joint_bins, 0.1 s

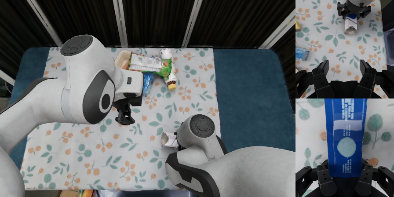R joints -7 13 15 -156 -13 168 72, 384 -167 30, 0 2 -100, -99 10 0, 52. L joints -29 -3 9 -130 -21 124 41, 454 32 250, -13 -27 -95, -99 7 11, 62. Camera 269 -24 876, 35 1 -94, 2 -100 0

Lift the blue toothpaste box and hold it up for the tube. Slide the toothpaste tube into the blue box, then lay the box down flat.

132 129 124 129 124 128 132 156 128 128 128 128 128 128 128 187
